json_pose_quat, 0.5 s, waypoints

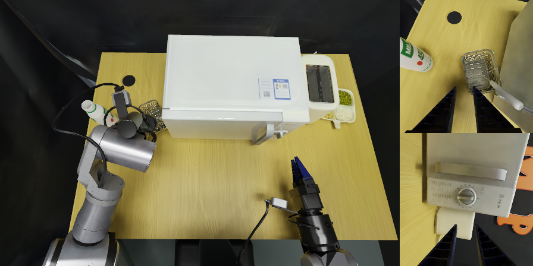R 378 -239 150, 97 15 -17, 15 14 98, 32. L 518 273 149, 56 17 -81, 30 -96 0, 30. Camera 296 70 750, 28 0 -96, 0 -100 0
{"right": {"position": [0.378, -0.239, 0.150], "rotation": [0.447, 0.463, 0.609, 0.465], "gripper": 0.032}, "left": {"position": [0.518, 0.273, 0.149], "rotation": [0.046, -0.940, -0.142, -0.305], "gripper": 0.030}}

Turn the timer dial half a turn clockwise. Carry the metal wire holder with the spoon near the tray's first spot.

{"right": {"position": [0.384, -0.229, 0.156], "rotation": [0.498, 0.398, 0.645, 0.422], "gripper": 0.031}, "left": {"rotation": [0.046, -0.941, -0.142, -0.305], "gripper": 0.029}}
